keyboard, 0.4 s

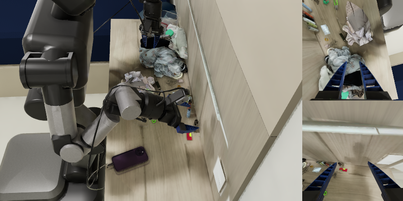R 151 888 657, 82 54 18, 21 1 -98, 102. L -4 969 1182, -6 97 -24, -97 0 23, 40. Camera 1149, 0 77 64, 100 0 0

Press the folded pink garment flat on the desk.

L> d1 r1
